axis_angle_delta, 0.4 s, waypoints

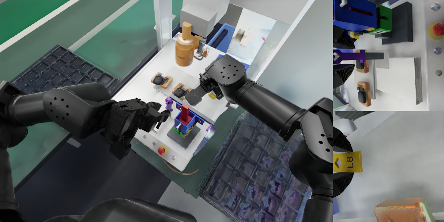R 619 -115 50, 31 -23 -92, 63 78 2, 33. L 410 75 176, 61 -25 -75, 39 92 1, 26. Camera 160 -9 711, 42 12 -90, 26 -96 0

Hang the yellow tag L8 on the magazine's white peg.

right position: 2.2 0.4 8.2; rotation: -0.06 -0.50 0.86 27.0; gripper: 2.3
left position: 0.0 0.0 0.0; rotation: -0.87 -0.08 0.49 0.1; gripper: 2.7
